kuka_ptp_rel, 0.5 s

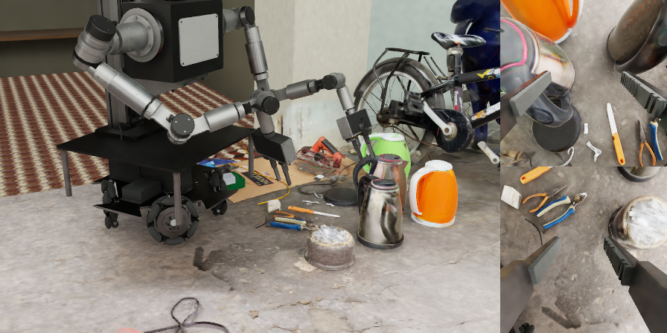R joints 142 -106 -140 -59 35 85 -13, 441 72 235, 15 31 -94, 91 -41 1, 46. L joints -103 -88 91 -96 -6 83 6, 611 432 230, 44 -7 -89, -15 -99 0, 76. Torso joints 78. Base. Camera 1187 -1515 919, -45 82 -34, 88 48 0

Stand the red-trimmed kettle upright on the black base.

R: GRIP(46.5)
L: PTP_REL {A1 -2.74, A2 -8.99, A3 -7.85, A4 -1.51, A5 21.64, A6 5.98, A7 -21.02}
L: GRIP(76.3)
